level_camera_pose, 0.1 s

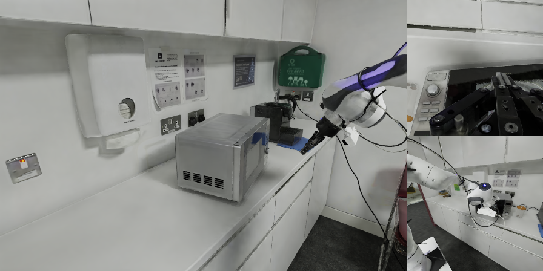R 392 365 878, -45 83 32, -58 1 -81, 0. Camera 545, -1 31 95, 100 2 0
R598591470455583532442501419000

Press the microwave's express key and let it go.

R597590483448578535445501417000
